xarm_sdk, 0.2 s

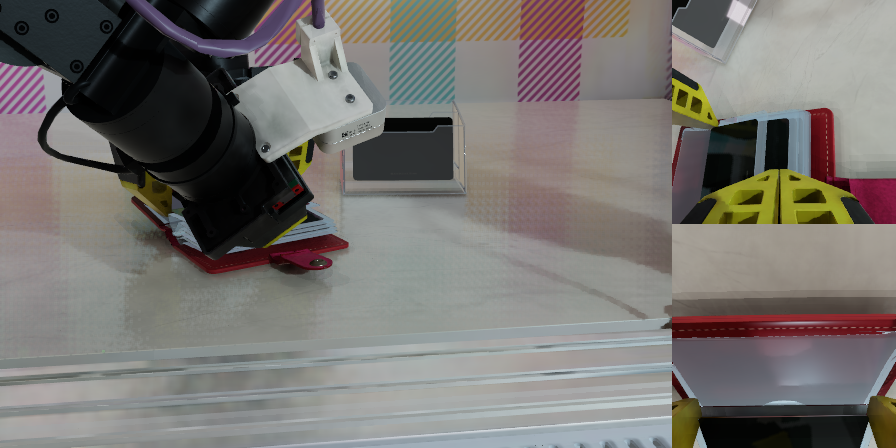R 266 57 25, -11 -5 -99, 42 -91 0, 84. L 192 22 30, 68 -46 -58, -74 -38 -56, 0. Camera -373 65 197, 94 -14 -30, -14 -99 0
right.set_servo_cartesian([265.6, 56.5, 24.9, 179.9, 7.2, 24.6])
right.set_gripper_position(770)
left.set_servo_cartesian([192.2, 22.3, 30.5, -135.8, -36.2, -92.7])
left.set_gripper_position(0)

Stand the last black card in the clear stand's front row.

right.set_servo_cartesian([290.9, 67.0, 25.1, 179.8, 3.6, 24.5])
right.set_gripper_position(727)
left.set_servo_cartesian([186.5, 41.5, 11.0, -137.7, -31.3, -91.6])
